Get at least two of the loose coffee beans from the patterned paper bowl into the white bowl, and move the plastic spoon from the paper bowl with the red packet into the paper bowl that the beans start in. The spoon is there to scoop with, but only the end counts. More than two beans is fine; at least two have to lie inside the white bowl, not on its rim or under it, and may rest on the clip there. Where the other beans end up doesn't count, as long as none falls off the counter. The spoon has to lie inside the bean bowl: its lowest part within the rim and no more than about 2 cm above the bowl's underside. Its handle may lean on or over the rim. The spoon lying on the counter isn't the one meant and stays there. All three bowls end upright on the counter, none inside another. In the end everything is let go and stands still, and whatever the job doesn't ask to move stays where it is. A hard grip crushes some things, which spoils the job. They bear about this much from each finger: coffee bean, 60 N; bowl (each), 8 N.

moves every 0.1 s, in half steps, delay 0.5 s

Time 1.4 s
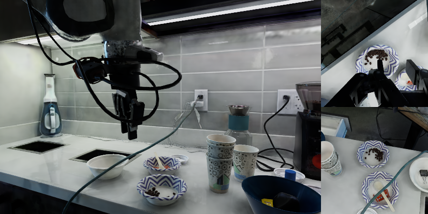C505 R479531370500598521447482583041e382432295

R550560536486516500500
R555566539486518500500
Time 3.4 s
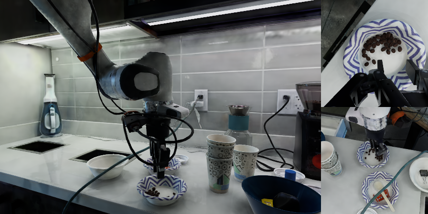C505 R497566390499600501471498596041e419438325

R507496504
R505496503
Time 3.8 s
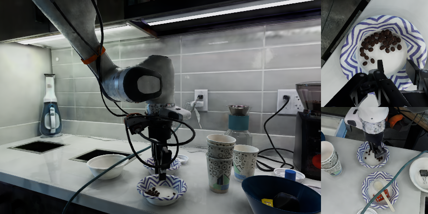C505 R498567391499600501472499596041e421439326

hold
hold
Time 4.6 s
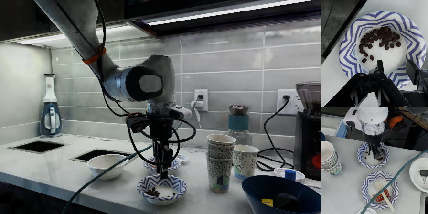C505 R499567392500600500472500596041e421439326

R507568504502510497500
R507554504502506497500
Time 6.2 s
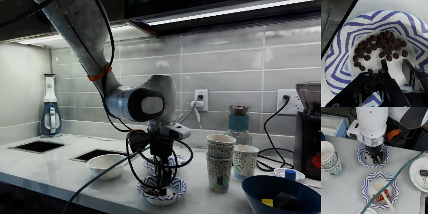C505 R499581392499600499477500597030e427444331

R482500487
R483500485
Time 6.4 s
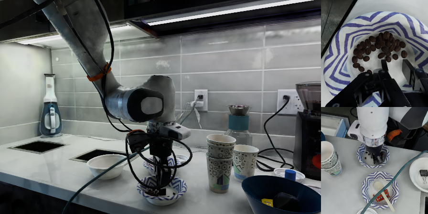C505 R499581393499600499477500597030e427444332

R485500486
R485500486
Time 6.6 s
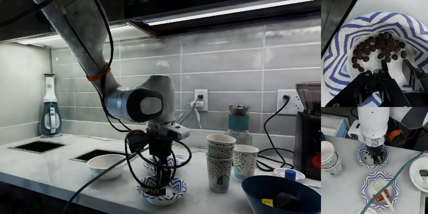C505 R498581393499600499477500597030e427444331

R485500486
R489500488
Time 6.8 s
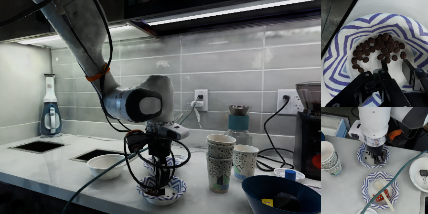C505 R498581393499600500477500597030e427444331

R494500491
hold
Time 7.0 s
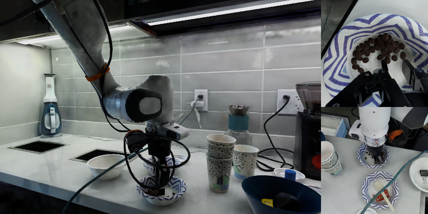C505 R498581393499600500477500597030e427444331

hold
R503500502
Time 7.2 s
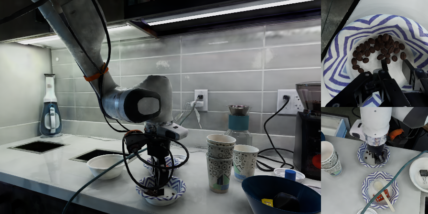C505 R497581392500600500477500597030e426443331

R504500505
R504500505
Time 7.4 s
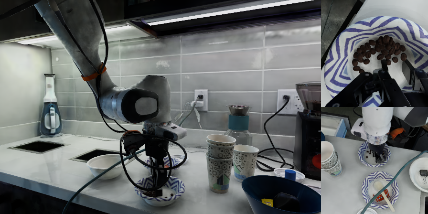C505 R496581391500600500477500597030e425443330

R504500505
R504500505
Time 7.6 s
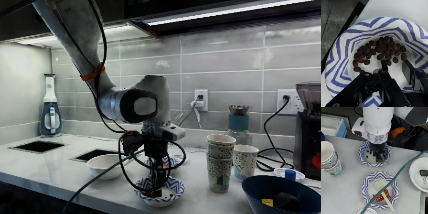C505 R495581390500600500477500597030e425442330

R504500505
R504500505
R504500505
R501498503
R499498502
R496498500
R492498497
R492498497
R492498497
R492498497
R492498497
R492498497
R493498496
R495498497
R497498498
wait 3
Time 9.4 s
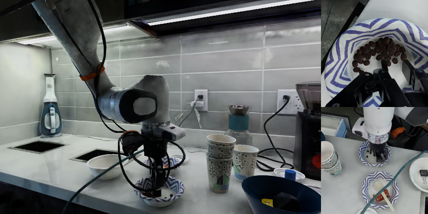C505 R495581390500600500477500597030e425442330

hold
hold
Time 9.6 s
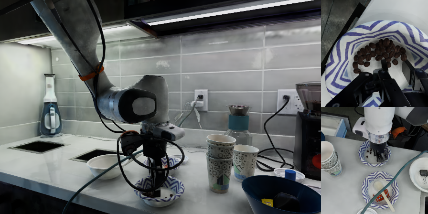C505 R494581390500600500477500597030e424442330

R502498501500502500471
R502498501500502500471
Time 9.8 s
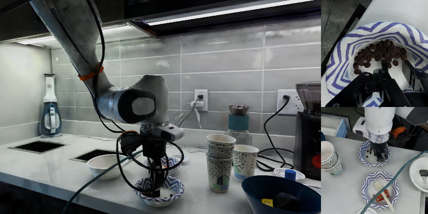C505 R494581390500600500477500597030e424442330

R502500501500500500474
R500500500500500500484
R500500500500500500487
R500500500500500500488
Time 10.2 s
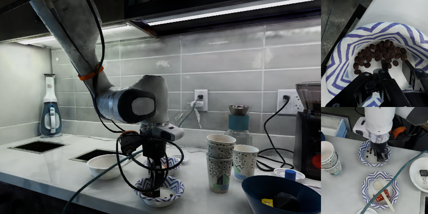C505 R494581390500600500477500597028e424442330

R500500500500500500488
hold
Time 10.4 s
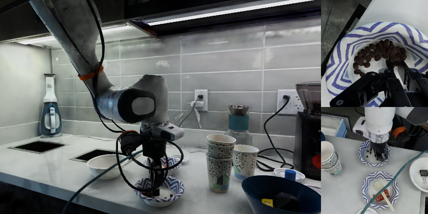C505 R494580390500600500477500597015e424442330

hold
hold
